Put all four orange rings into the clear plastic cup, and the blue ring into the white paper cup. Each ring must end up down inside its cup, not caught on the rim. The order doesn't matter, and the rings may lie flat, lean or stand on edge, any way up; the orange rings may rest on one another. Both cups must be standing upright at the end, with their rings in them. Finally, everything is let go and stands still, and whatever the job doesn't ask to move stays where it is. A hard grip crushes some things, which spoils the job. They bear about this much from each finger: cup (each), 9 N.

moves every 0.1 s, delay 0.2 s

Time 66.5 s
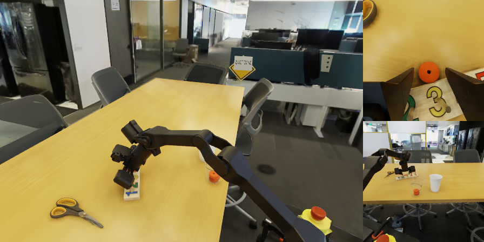C525 R447638408441580511510493599053

R500501501500500500494
R500500501500500500489
R500500500500500500489
R500500499500500500489
R501501500500500500489
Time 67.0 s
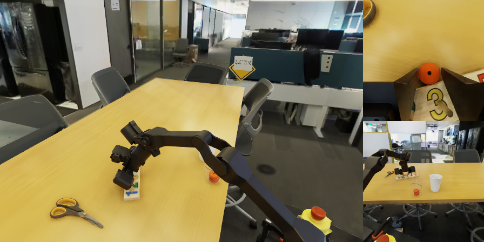C525 R446638408441580511510493599037

R500500500500500500489
R500500501500500500489
R500500500500500500494
R500500500500500500494
R500500500500500500494
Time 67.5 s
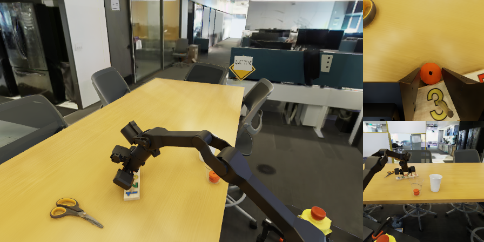C525 R446639408441580511510493599032

R500500500500500500505
hold
hold
hold
hold
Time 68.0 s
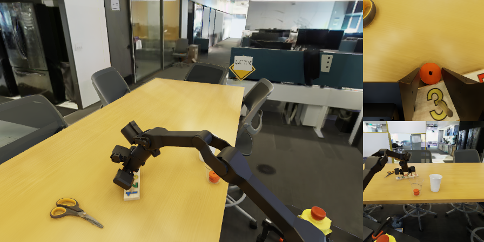C525 R446639408441580511510493599033

hold
R501490499
R503479500500502500500
R511465500499507499500
R519455501498511499500
R528456502497512497500
R534460503496512496500
R538464501496513495500
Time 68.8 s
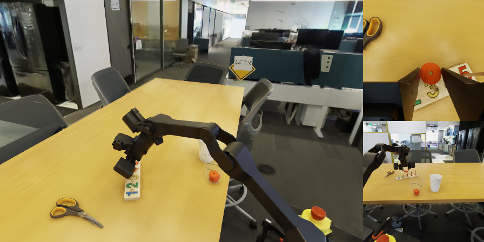C525 R453622408444582516521495598033

R540467501496513495500
R537473502496511495500
R533478502497509495500
R519487501498505498500
R506495500
